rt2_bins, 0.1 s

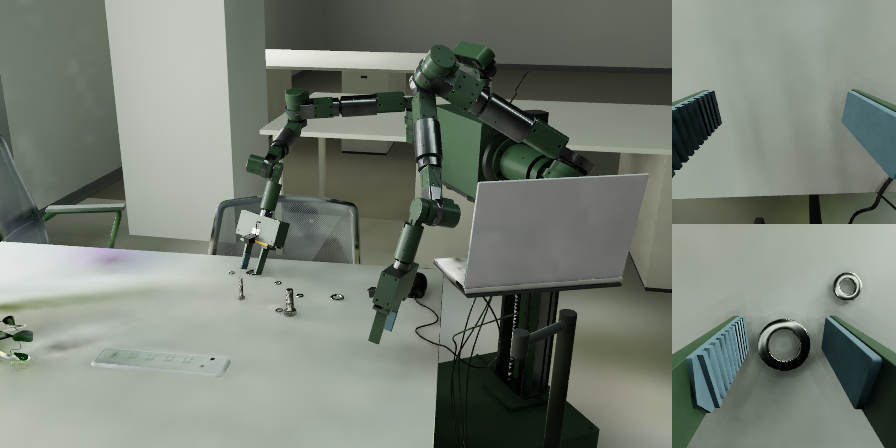R 618 -153 18, 36 20 -91, 50 -87 1, 51. L 460 402 70, 27 -1 -96, -65 -74 -18, 86. Camera 1033 1675 827, -32 -88 -34, -94 34 0

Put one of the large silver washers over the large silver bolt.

0 128 128 128 128 128 128 103 128 128 128 128 128 128 1
